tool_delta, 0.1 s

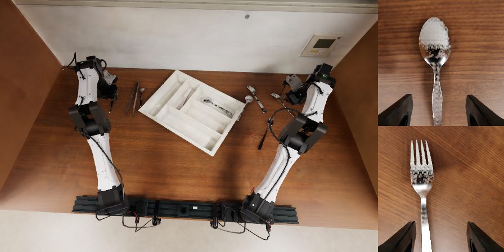R 514 751 544, 3 91 40, 86 -23 46, 44. L -411 782 564, -1 99 10, 99 3 -13, 47. Camera 819, 0 89 45, 100 0 0

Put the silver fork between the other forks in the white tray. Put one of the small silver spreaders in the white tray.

R488486529506496500501 L498500515499498501501
